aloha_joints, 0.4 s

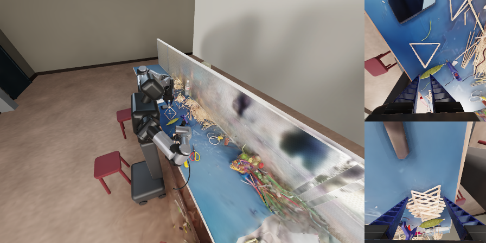R joints -50 -69 61 -133 -73 61 84, 224 -95 22, -5 33 -94, -98 17 12, 95. L joints -74 111 -62 -132 108 77 -30, 245 310 172, 0 0 -100, 97 -22 0, 28. Camera 28 -843 993, 22 70 -68, 95 -31 0
[-1.291, 1.937, -1.090, -2.307, 1.893, 1.341, -0.529, 0.27, -0.866, -1.208, 1.069, -2.322, -1.271, 1.063, 1.461, 0.92]

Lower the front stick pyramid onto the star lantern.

[-1.251, 1.922, -1.133, -2.321, 1.828, 1.278, -0.539, 0.27, -0.882, -1.244, 1.047, -2.344, -1.317, 1.067, 1.454, 0.93]
